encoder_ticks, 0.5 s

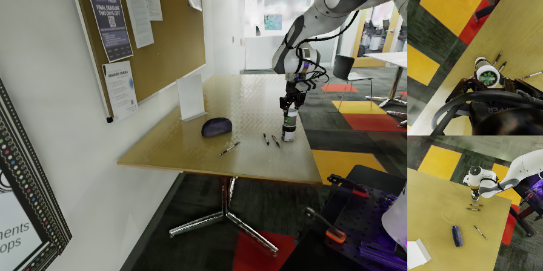R joints -26 40 -17 -97 16 137 -29, 518 -436 145, 0 0 -100, 37 93 0, 61. Camera 82 571 563, 66 -61 -45, -70 -71 -6
1758,2506,1860,943,2229,3604,1713,61

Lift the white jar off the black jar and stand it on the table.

1760,2489,1852,973,2216,3557,1724,20
